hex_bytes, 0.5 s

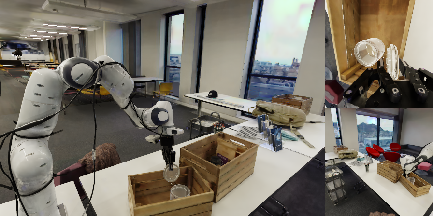R 53 545 837, 13 93 -34, -34 36 87, 39. Camera 705, 1 26 97, 100 -3 0

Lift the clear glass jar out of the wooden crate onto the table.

8068047F880C8047FE8CC
